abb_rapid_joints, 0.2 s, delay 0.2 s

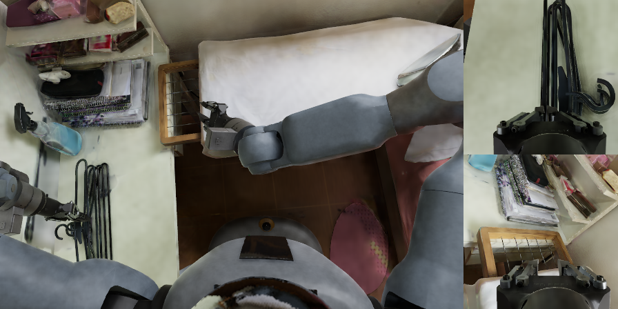R joints -146 -74 91 112 75 -24 39, 458 182 117, 57 59 -57, 80 -24 55, 30. L joints 96 44 18 -98 61 -26 -36, 139 542 22, -21 -23 -95, -20 96 -19, 6. Camera 143 0 869, 23 11 -97, 3 -99 -11
T_ROB_R: MoveAbsJ [-146.5,-74.3,90.7,112.3,74.8,-24.4,38.7], vmax, fine, tool0;
T_ROB_R: g_MoveTo 30.2;
T_ROB_L: MoveAbsJ [96.3,44.0,17.7,-97.6,60.7,-26.0,-36.0], vmax, fine, tool0;
T_ROB_L: g_MoveTo 5.7;

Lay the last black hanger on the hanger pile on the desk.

T_ROB_R: g_MoveTo 30.5;
T_ROB_L: MoveAbsJ [97.1,43.7,17.2,-96.8,60.7,-26.2,-35.7], vmax, fine, tool0;
T_ROB_L: g_MoveTo 0.0;
